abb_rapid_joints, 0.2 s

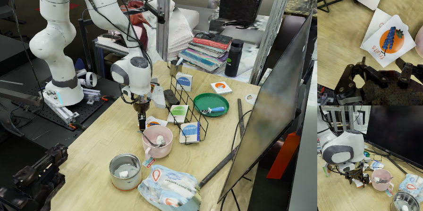R joints 13 17 -11 -146 13 162 137, 447 -6 15, 0 0 -100, 55 -84 0, 89. Camera 901 -693 832, -36 67 -65, 88 47 0
MoveAbsJ [12.7,16.8,-10.9,-145.8,12.7,161.8,136.8], vmax, fine, tool0;
g_MoveTo 88.6;

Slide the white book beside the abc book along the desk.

MoveAbsJ [13.0,17.1,-10.7,-145.3,12.6,161.7,137.1], vmax, fine, tool0;
